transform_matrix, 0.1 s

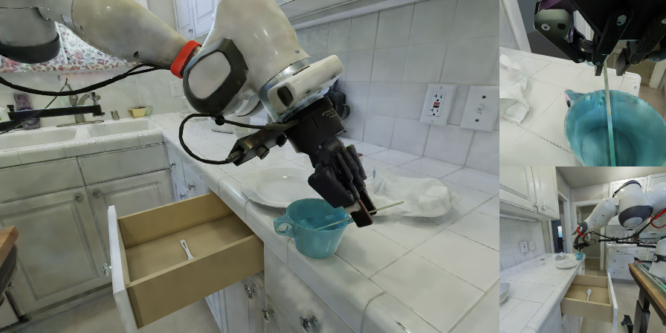R 667 -294 306, 25 -52 -82, -90 -43 0, 26. Camera 388 -478 495, 45 82 -36, 87 -49 -4
matrix: 0.354 -0.901 0.253 0.667 -0.737 -0.435 -0.517 -0.294 0.576 -0.003 -0.818 0.306; gripper: 0.026

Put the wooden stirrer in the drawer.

matrix: 0.357 -0.893 0.275 0.676 -0.713 -0.450 -0.537 -0.300 0.603 -0.004 -0.798 0.304; gripper: 0.000
